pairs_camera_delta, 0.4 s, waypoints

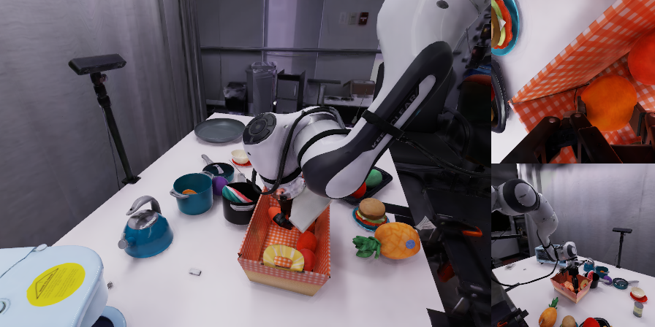R 155 146 686, 39 60 70, -72 67 -18, 44. Camera 525, 0 -86 -51

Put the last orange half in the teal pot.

position x=+3 y=-8 z=-7 rotation rx=-0.1 ry=+0.4 rz=-1.0 grip=-40
